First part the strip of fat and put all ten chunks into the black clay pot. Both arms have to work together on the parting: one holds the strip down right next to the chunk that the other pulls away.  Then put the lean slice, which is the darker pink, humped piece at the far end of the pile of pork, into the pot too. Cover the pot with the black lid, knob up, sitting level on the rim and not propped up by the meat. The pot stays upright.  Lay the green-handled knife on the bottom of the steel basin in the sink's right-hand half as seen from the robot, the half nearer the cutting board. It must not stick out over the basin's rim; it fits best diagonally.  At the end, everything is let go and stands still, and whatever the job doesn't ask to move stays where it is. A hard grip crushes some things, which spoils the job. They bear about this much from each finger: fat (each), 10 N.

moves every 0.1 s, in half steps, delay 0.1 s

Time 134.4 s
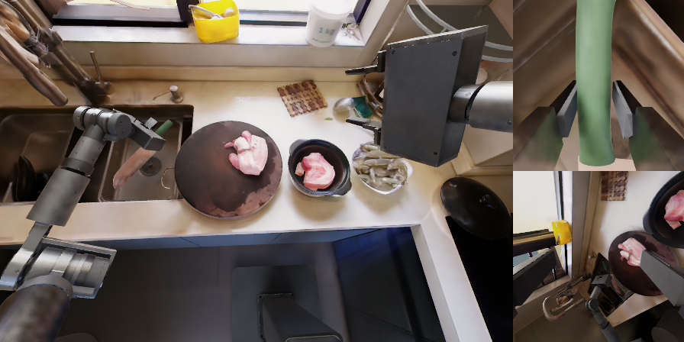C566 R547575320463567565523574437076e638569286 L417682359513590542582514445027e405615248

L491536487e502510492
L499508496
hold
hold
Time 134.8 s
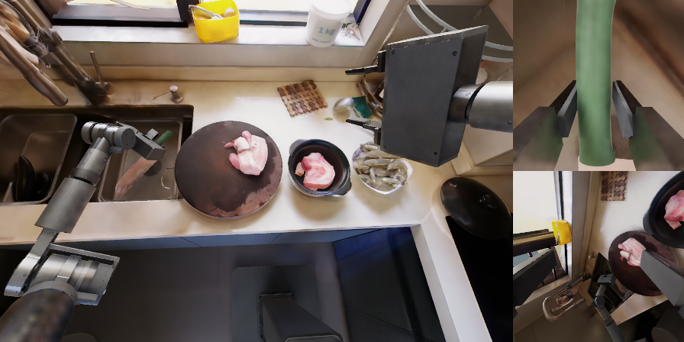C566 R547575320463567565523574437076e638569286 L415690357512590541582514445027e406618245

hold
L500510500
L500520500
L502524499
L502524499
L502520499
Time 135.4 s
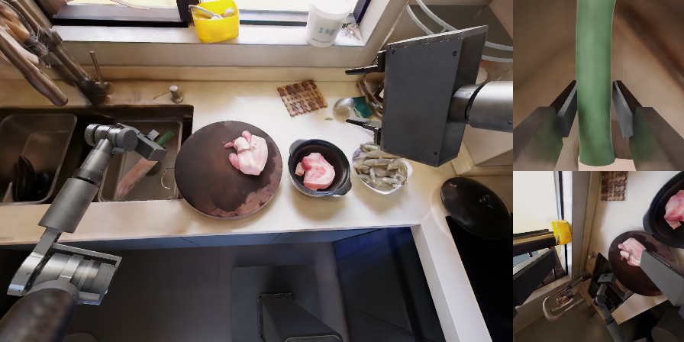C566 R547575320463567565523574437076e638569286 L415693358512590542583514445027e406618246

L499518498
L500510500
hold
L500500500500500500515
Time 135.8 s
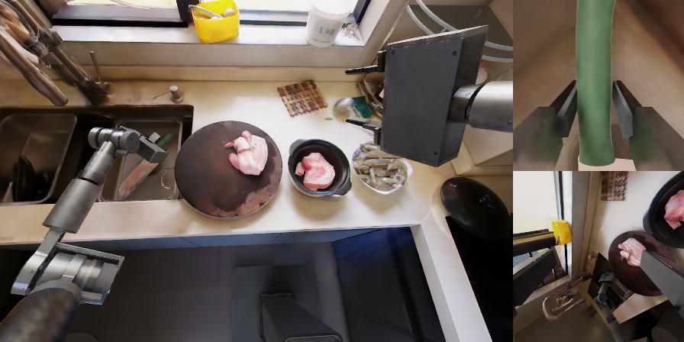C566 R547575320463567565523574437076e638569286 L415697357512590541583514445027e407618246

L500500500500500500515
L500500500500500500506
hold
hold
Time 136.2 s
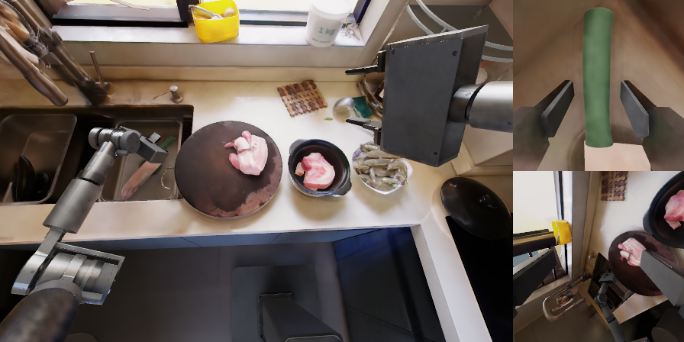C566 R547575320463567565523574437076e638569286 L415697357512590541583514445042e407618246

hold
L502482499
L501466497
L500438493
L502414484
L504406481
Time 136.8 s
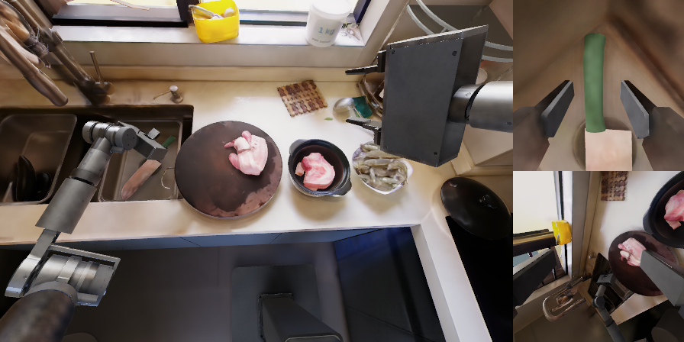C566 R547575320463567565523574437076e638569286 L417687356513590541582514445042e405618245

L505410475
L504410473
L506410472
L504432481
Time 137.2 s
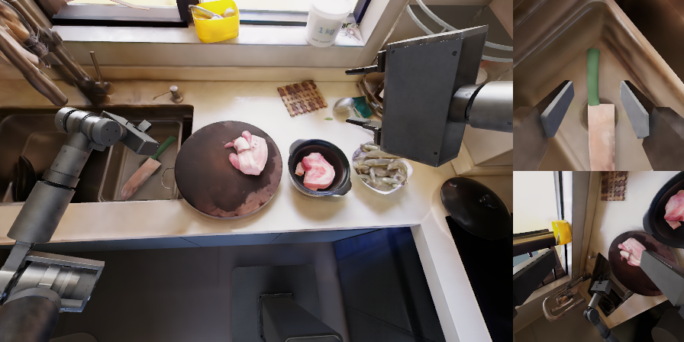C566 R547575320463567565523574437076e638569286 L419667350512590541582514445042e399616242

L502452489
L499476496
L500492500
hold
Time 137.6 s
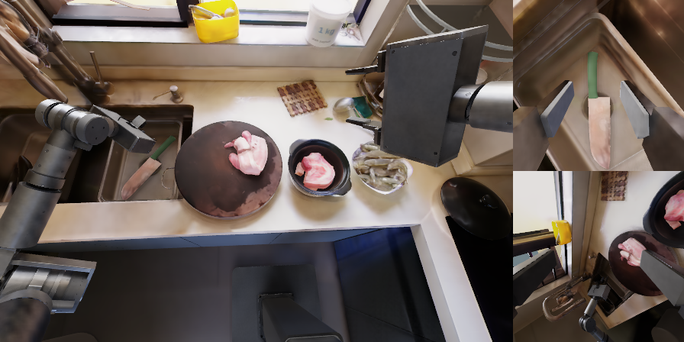C566 R547575320463567565523574437076e638569286 L419659348512590542582514445042e396614241

hold
R511520505497502495500e507500500
R544570516486510483500e526496502
R595628528473522470500e552490502
R654670533462534458500e572486500
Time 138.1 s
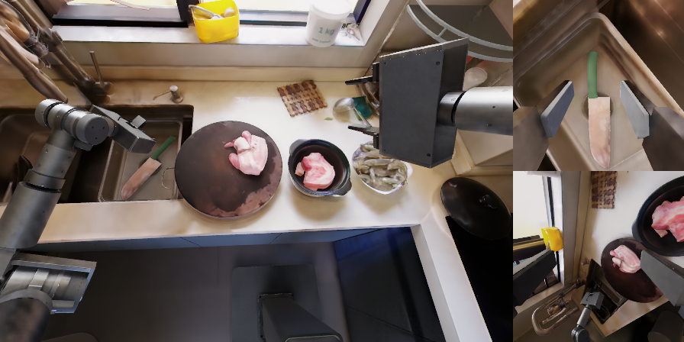C566 R553586322472574561526567430076e642568286 L419659348512590542582514445042e396614241

R714692526454546449500e589480497
R767686508450558447500e602474490
R807662482450570447500e609472483
R686582485474542467500e564482489
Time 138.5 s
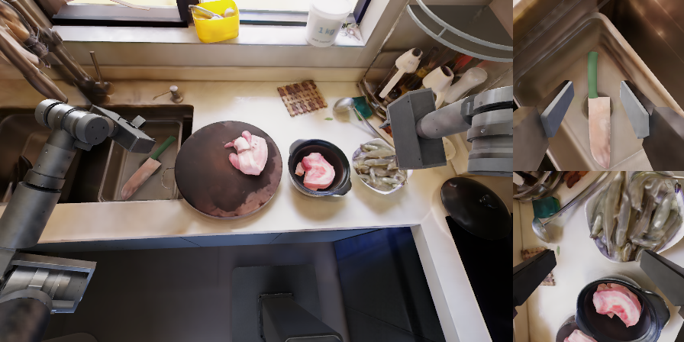C566 R609629323528593525507524403076e662563284 L419659348512590542582514445042e396614241

R686560466473544470500e561482484
R754568428463566462500e584474475
R769548411465574461500e593472467
R719522411472564468500e576476469
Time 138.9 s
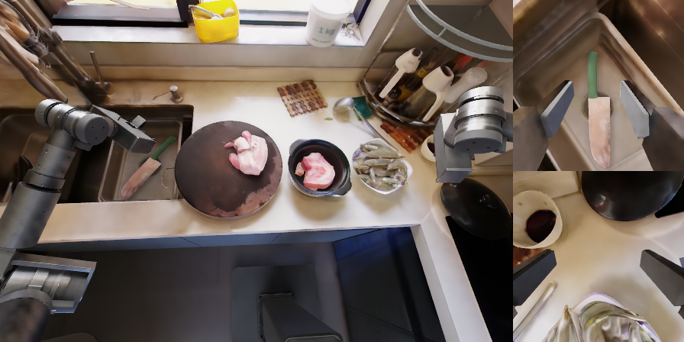C566 R649640313551586492475506403076e676560281 L419659348512590542582514445042e396614241

R658508424479548476500e557480474
R592500454490530485500e532488483
R535498484498512494500e513496494
R508500497
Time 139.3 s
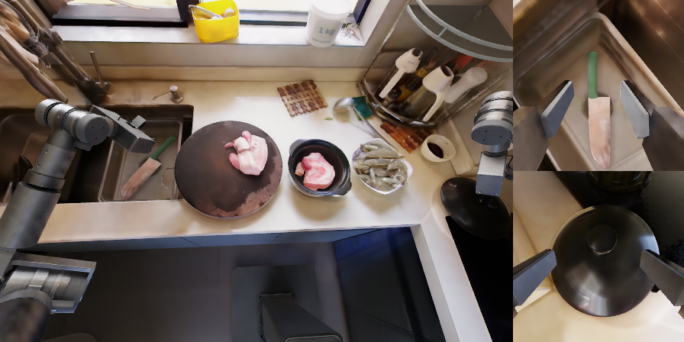C566 R678642300557574465447500415076e687556276 L419659348512590542582514445042e396614241

hold
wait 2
R506506494
R511512488
R514514486
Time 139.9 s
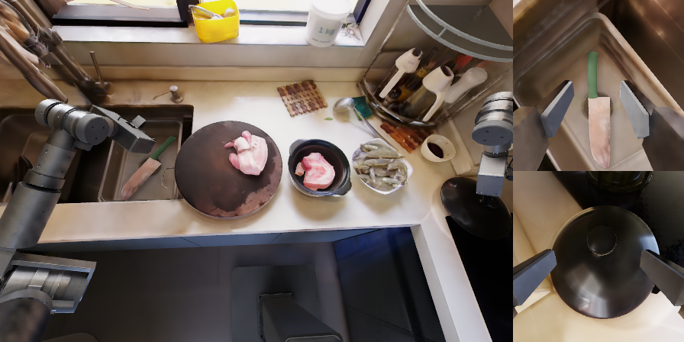C566 R678643299557574465447500415076e688556276 L419659348512590542582514445042e396614241

R516516487
R516516487
R516516487
R514516488
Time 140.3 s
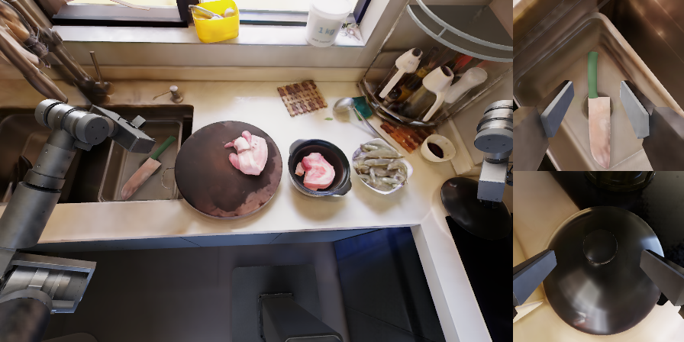C566 R681646297557574465447500415076e690557274 L419659348512590542582514445042e396614241

R514518488
R514518488500500500494
R515518490497500499494
R513514491497500499489
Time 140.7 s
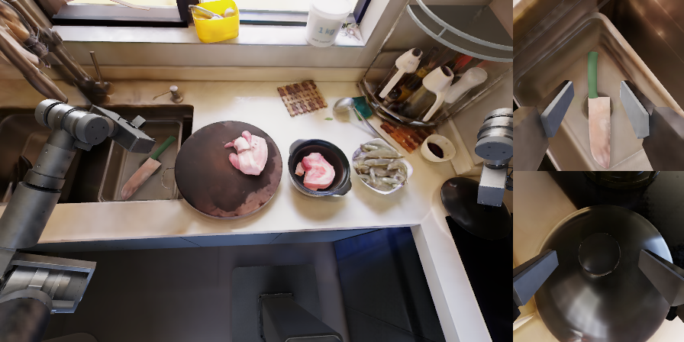C566 R684650294557574465447500415072e692558273 L419659348512590542582514445042e396614241

R509512492500500500491
R507508496
R503502498
R500500500500500500494
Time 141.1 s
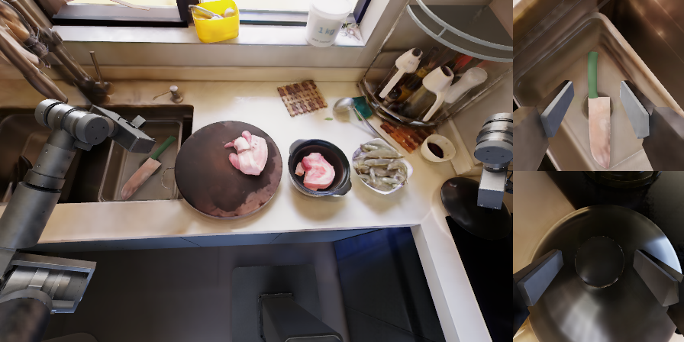C566 R686652293557574464447500415064e693559272 L419659348512590542582514445042e396614241

R500500500500500500494
R500500500500500500487
R500500500500500500487
R500500500500500500487
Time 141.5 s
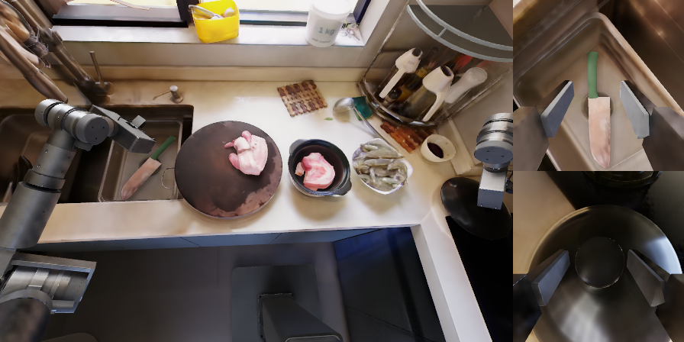C566 R686652293557574464447500415049e694559272 L419659348512590542582514445042e396614241

R500500500500500500487
R500500500500500500487
R500500500500500500487
R500500500500500500494
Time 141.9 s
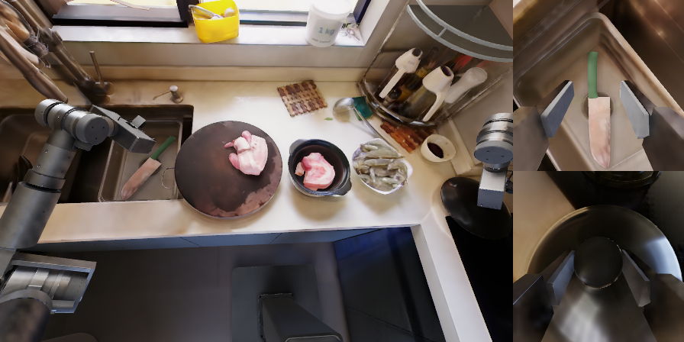C566 R686652293557574464447500415040e694559272 L419659348512590542582514445042e396614241

R500500500500500500494
R492492496500500500494
R484484494500500500504
R475474495
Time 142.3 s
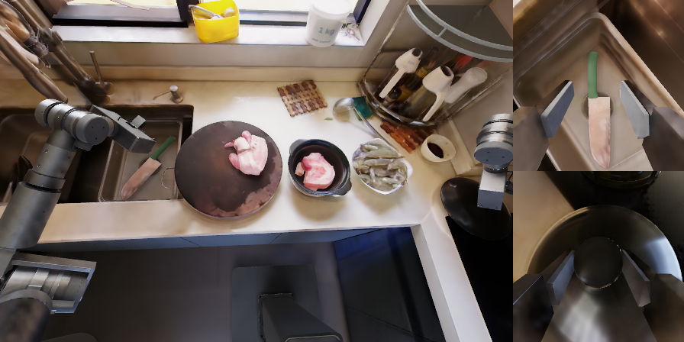C566 R685651292557574464447499415040e693559273 L419659348512590542582514445042e396614241

R468464495500502500500
R448450501500516500500
R430440510500528500500
R426442518501532502500
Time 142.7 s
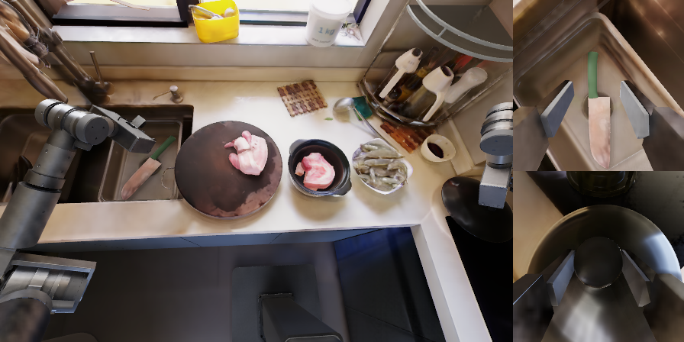C566 R677642291554573458439499421040e690556274 L419659348512590542582514445042e396614241

R428448521503534501500
R429450520503534501500
R428450521501534502500
R428448521500534500500
